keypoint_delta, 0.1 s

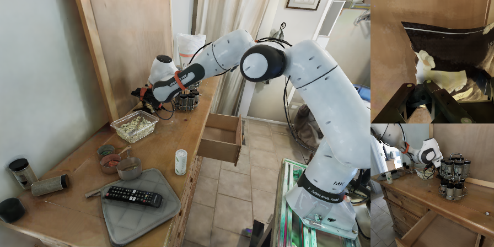R -189 492 915, -32 90 31, -88 -40 27, 54. Camera 515, 3 54 84, 100 -5 0

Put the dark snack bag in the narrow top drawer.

R501489496504500501496496503
